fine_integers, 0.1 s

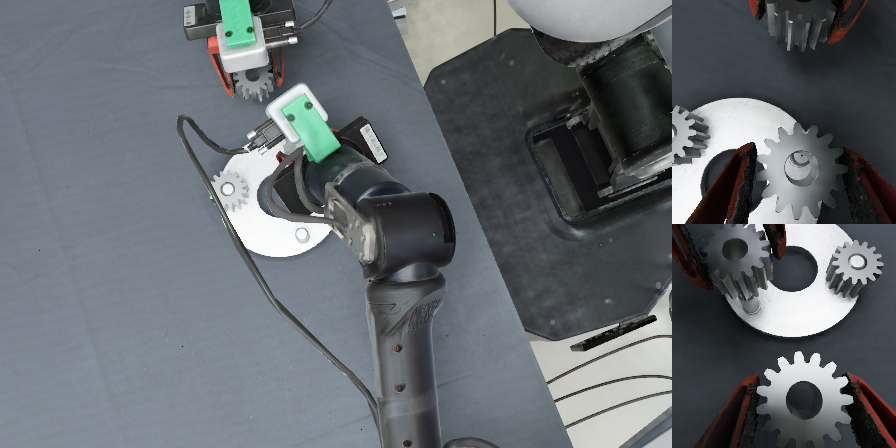R 265 -146 69, 12 62 -77, 98 -19 0, 42. L 244 -52 66, 15 -62 -77, -97 -24 0, 42. Camera 294 153 823, -6 -16 -99, -93 38 0
26476,-14582,6948,-20183,-16560,-7218,4153,24392,-5233,6608,20569,-16181,7387,4162

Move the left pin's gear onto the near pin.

26484,-14568,6951,-20178,-16566,-7225,2463,24272,-5480,6475,20564,-16190,7397,2516
